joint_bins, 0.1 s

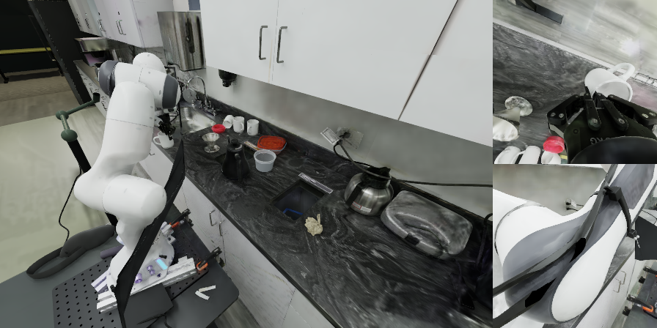R joints 32 34 33 -97 -28 128 55, 354 589 69, 8 3 -100, -35 94 0, 8. Camera 3 -516 661, 53 60 -60, 75 -66 1

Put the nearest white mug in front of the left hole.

128 126 128 129 129 126 128 0
